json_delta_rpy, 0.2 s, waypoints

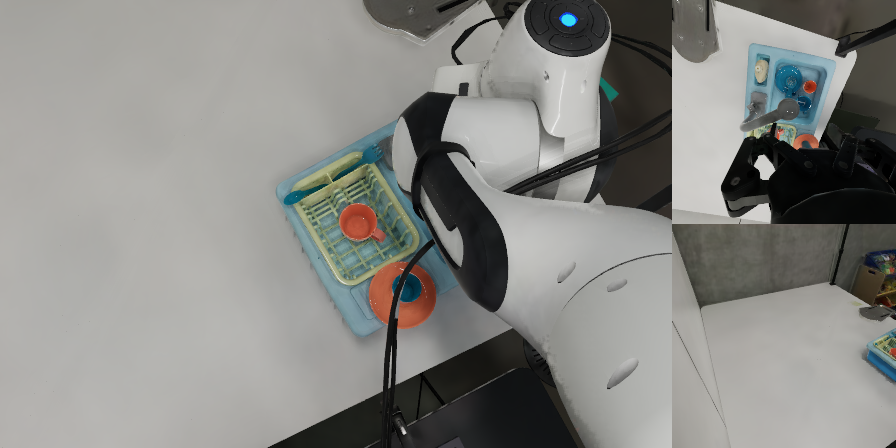R 454 -341 270, -1 -1 -100, -97 -23 2, 88. Camera 284 -49 1097, 22 -11 -97, -45 -89 0

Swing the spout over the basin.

{"arm": {"position": {"x": 4.5, "y": -6.6, "z": -4.2}, "rotation": {"roll": 0.2, "pitch": -0.7, "yaw": 1.3}}}
